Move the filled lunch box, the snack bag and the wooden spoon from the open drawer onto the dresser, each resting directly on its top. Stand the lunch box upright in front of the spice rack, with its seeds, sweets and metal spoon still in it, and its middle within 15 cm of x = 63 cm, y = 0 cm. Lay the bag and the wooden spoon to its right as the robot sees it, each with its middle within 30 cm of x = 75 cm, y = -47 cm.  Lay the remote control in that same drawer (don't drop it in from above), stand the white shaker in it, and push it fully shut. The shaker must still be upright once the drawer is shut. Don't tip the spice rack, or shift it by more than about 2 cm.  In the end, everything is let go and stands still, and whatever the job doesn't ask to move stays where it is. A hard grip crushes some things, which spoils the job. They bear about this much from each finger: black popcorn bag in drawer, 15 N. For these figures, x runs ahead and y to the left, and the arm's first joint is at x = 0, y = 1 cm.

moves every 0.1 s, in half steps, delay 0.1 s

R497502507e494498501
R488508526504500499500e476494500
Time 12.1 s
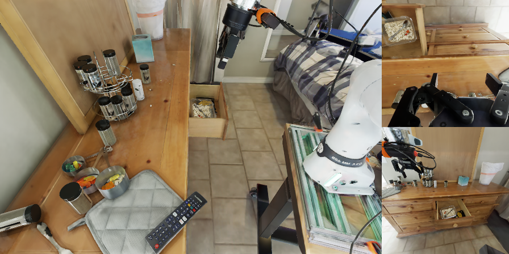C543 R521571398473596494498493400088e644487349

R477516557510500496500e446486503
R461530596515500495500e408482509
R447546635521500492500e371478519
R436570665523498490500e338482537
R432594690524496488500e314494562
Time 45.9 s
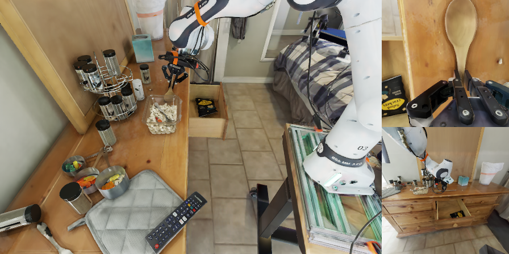C543 R473625453468594490405469503014e574513388

R502496498
hold
hold
hold
hold
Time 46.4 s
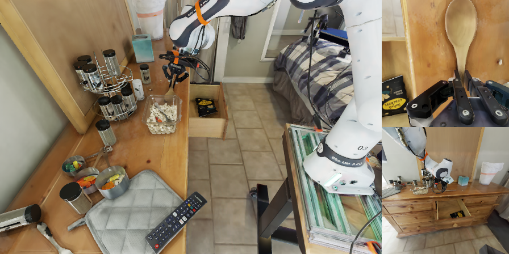C543 R473624453469594490405469503014e575512388

R498500502500500500515
R498500502500500500515
R498500502500500500515
R498500500500500502508
hold
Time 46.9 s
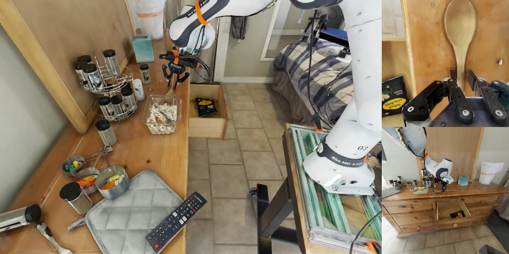C543 R473624453469594490405469503029e575512388

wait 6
R500480502
R505458503
R520432509502492498500
R537412512503486493500
R555430515508472487506
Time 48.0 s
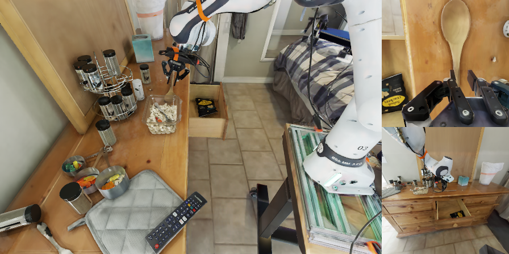C543 R473619454468594491405468502029e576511387

R566454521513460482506
R569482525516452477510
R569502527518450475505
R570510529518448475510
R568510531518448475505
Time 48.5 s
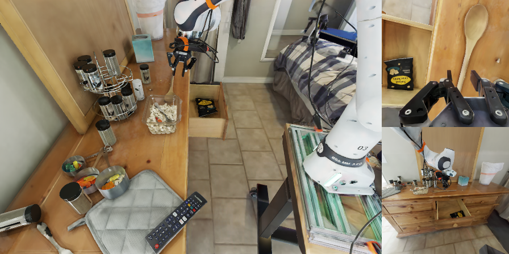C543 R483611457478597493405477478041e580506385

R568506531518448475509
R570502531518448475505
R570500531518448477510
R572500529518448477506
R574500528518448475510
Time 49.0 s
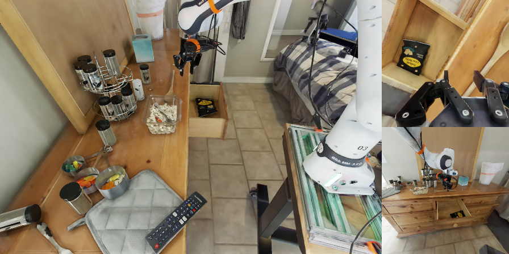C543 R493613462492600500415493449054e581506385

R574500528518448475505
R572500529518448475509
R572500529518448477505
R570500529520448476510
R568502531521448478505
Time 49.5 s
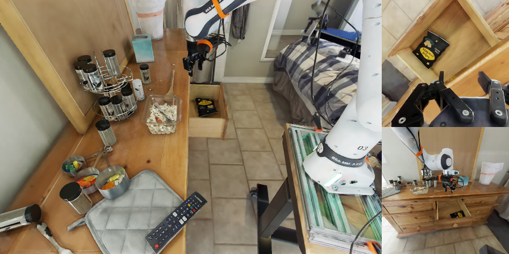C543 R505613467504599510434510425067e583503383

R566506532521446478510
R564510530521446478506
R562518530521446478517
R562526530521446480513
R560544529521448480510
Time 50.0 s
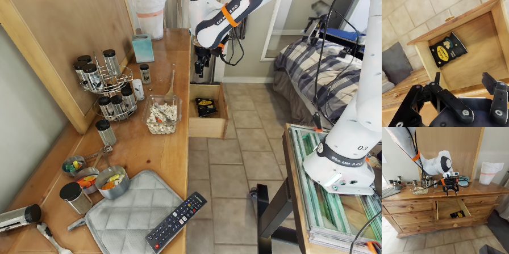C543 R517616472512596523462526411081e586501382

R557558527521450480500
R542550521516460485500
R529560515510470488500
R515572516509476492500
R509586519509478492500
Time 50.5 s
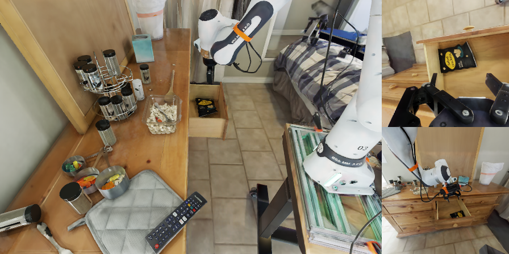C543 R527626475514593535486537408088e586501383

R503576520507484495500
R499584520505490495500
R493588519506494497500
R489596520506496499500
R488580522506496499500
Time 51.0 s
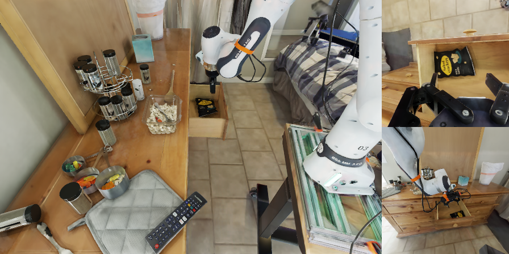C543 R530640475514592536493537408088e582506386

R486586525506498499500
R485588529508498499500
R483598529508496499500
R482584527508496499500
R481590532506496499500
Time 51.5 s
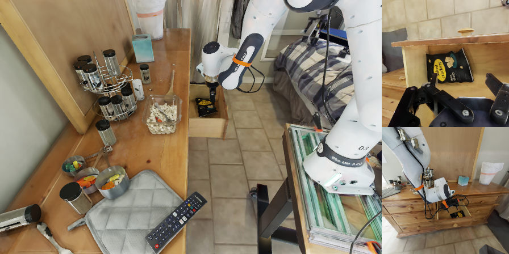C543 R531655474514592536493537408088e576513390

R481594534506496499500
R480598538508496501500
R482586536508496499500
R481580534506496499500
R479570532506496497500
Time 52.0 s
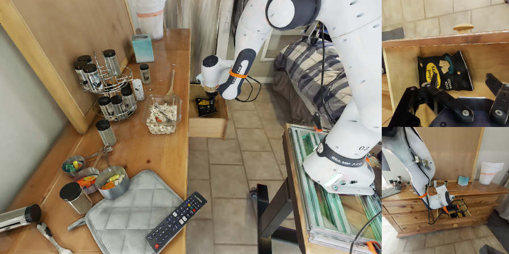C543 R531669476514592536493538408088e570523394

R479562532506496499500
R479556530506496499500
R482550527506496499500
R484544525506498497500
R484540525506498497500
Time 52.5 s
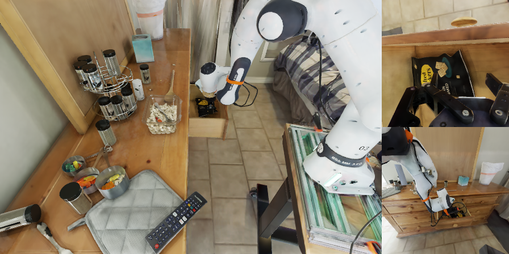C543 R530677477515592537494538408088e566531397

R484536523505498495500
R486536523503498495500
R488536522503498493500
R491532520503498493500
R491528518503498495500
